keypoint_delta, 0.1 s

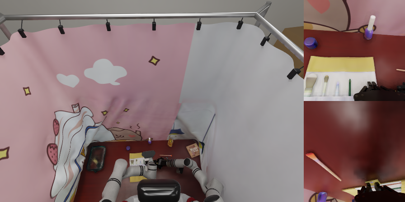R 33 1300 422, -68 69 23, -32 0 -95, 14. L -11 1302 440, -4 88 47, 99 -1 11, 4. Camera 1316, 0 77 64, 100 0 0

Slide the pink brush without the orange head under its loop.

R500500500502500504499500496 L500501489496500500505500501
